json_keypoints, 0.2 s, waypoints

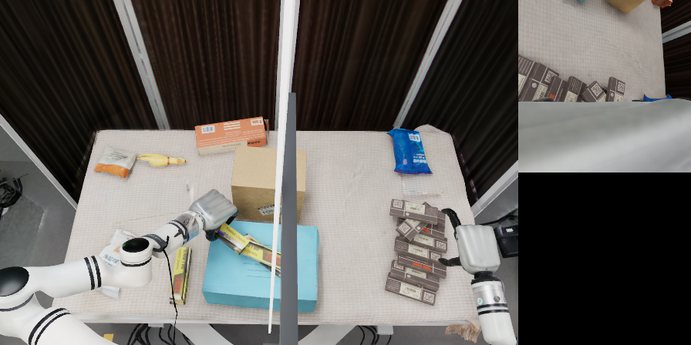R 365 -401 202, 48 51 -71, 83 1 56, 106, tips -24 62 142, -31 155 142, -31 76 88, -43 78 70, -59 76 60. L 384 136 162, -16 -14 -98, 80 -60 -4, 40, tips -1 88 123, 17 120 148, 19 75 87, 34 77 76, 49 78 63. Camera -33 17 1200, 49 2 -87, 3 -100 -1
{"right": {"points": [307.3, -462.3, 287.1, 313.3, -401.9, 165.9, 417.3, -401.0, 237.1], "thumb": [-24.3, 62.2, 142.1], "index": [-31.1, 155.1, 141.9], "middle": [-30.7, 75.9, 88.4], "ring": [-42.9, 78.0, 69.9], "little": [-58.9, 75.9, 60.5]}, "left": {"points": [403.2, 153.1, 279.1, 407.6, 117.8, 160.6, 360.0, 153.6, 163.2], "thumb": [-1.1, 88.2, 123.1], "index": [17.1, 119.7, 148.5], "middle": [19.3, 75.4, 86.8], "ring": [33.9, 76.7, 75.5], "little": [49.0, 78.5, 62.9]}}

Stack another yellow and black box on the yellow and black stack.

{"left": {"points": [395.9, 183.1, 279.8, 387.0, 155.6, 161.9, 361.3, 181.2, 163.4], "index": [17.1, 119.6, 148.4]}}
